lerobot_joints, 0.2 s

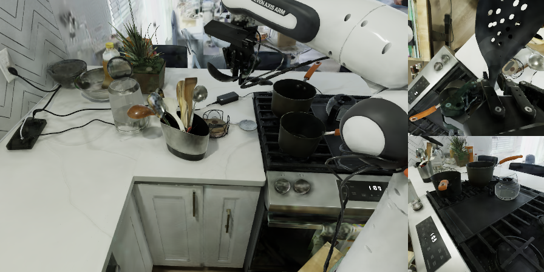R joints -2 4 -7 -77 3 81 76, 561 -75 364, -1 3 -100, 100 9 0, 21. Camera 30 471 762, 61 -47 -64, -61 -79 0
{"j1.pos": -1.9, "j2.pos": 4.3, "j3.pos": -7.5, "j4.pos": -76.5, "j5.pos": 3.0, "j6.pos": 81.0, "j7.pos": 75.6, "grip.pos": 24}

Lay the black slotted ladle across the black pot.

{"j1.pos": -4.2, "j2.pos": 6.8, "j3.pos": -10.5, "j4.pos": -78.7, "j5.pos": -4.1, "j6.pos": 86.6, "j7.pos": 74.8, "grip.pos": 0}
